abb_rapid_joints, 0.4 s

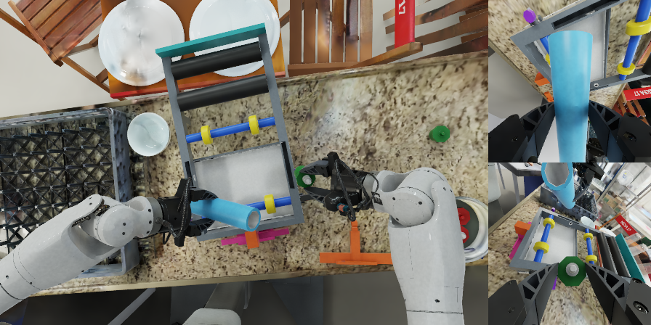R joints -123 39 99 -82 75 -43 65, 439 -251 237, 8 77 -63, 88 24 41, 44. L joints 140 51 -150 -108 101 -28 43, 366 -30 242, 0 -60 -80, 99 -11 8, 52. Camera 476 -204 1101, 0 12 -99, 1 -99 -12
T_ROB_R: MoveAbsJ [-123.5,38.8,98.8,-81.8,74.6,-42.9,65.5], vmax, fine, tool0;
T_ROB_R: g_MoveTo 43.8;
T_ROB_L: MoveAbsJ [140.2,50.6,-149.5,-107.8,100.7,-27.6,42.6], vmax, fine, tool0;
T_ROB_L: g_MoveTo 51.8;

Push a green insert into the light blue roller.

T_ROB_R: MoveAbsJ [-113.2,22.0,94.8,-91.3,93.6,-30.6,75.7], vmax, fine, tool0;
T_ROB_R: g_MoveTo 0.0;
T_ROB_L: g_MoveTo 10.7;
